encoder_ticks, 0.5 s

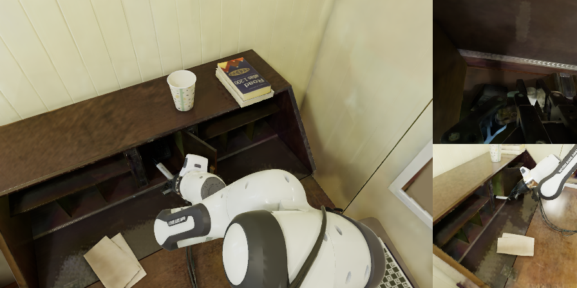R joints -49 38 36 -128 -14 199 -26, 678 -94 68, 68 14 -71, -24 97 -3, 19. Camera 148 -2 897, 57 -28 -77, -44 -90 0
1485,2484,2461,591,1890,4314,1752,19

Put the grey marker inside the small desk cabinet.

1642,2647,2391,868,1917,4225,1764,0
